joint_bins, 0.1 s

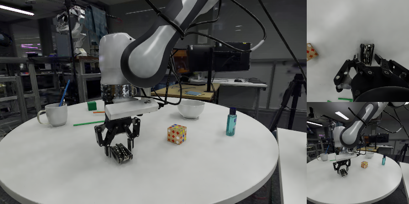R joints 18 39 10 -106 -9 145 55, 570 294 19, 0 0 -100, 36 93 0, 65. Camera 215 610 285, 57 -79 -23, -81 -58 0

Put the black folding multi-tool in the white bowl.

128 128 128 128 128 128 128 71
